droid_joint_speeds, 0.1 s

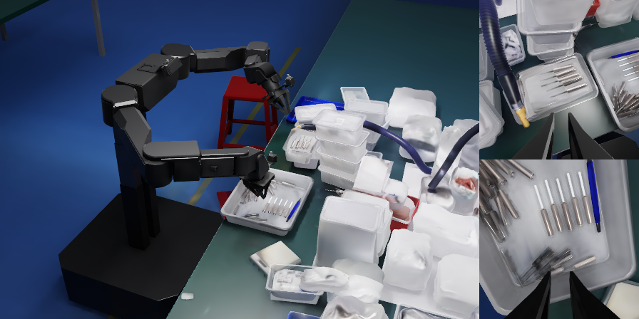R joints -86 40 91 -74 -78 41 68, 641 -206 106, 13 19 -97, 96 -26 8, 20. L joints 81 -45 -74 119 72 56 -69, 598 164 226, 64 -19 -75, -28 -96 0, 15. Torso joints 140. Base. Camera 1143 -1580 1248, -32 76 -56, 92 39 0

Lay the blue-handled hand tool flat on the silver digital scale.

[0.00, 0.00, 0.00, 0.00, 0.00, 0.00, 0.00, 0.79, 0.00, 0.00, 0.00, 0.00, 0.00, 0.00, 0.00, 0.85, 0.000, 0.030, -0.011, 0.10]
